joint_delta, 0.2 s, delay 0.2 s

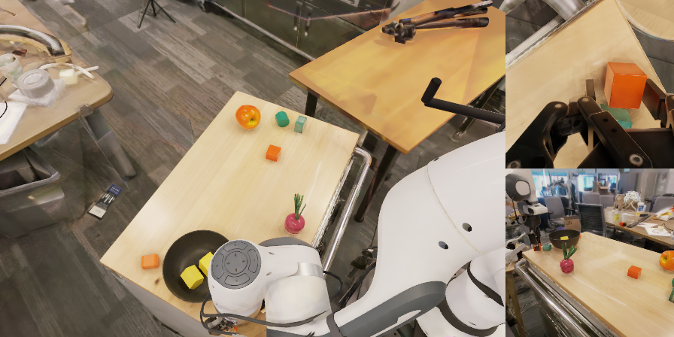R joints 23 7 7 -135 -1 142 66, 443 259 22, 0 1 -100, 57 82 1, 50. Camera 345 392 815, 26 -52 -81, -89 -45 0

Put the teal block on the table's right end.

R496494503497501499498501
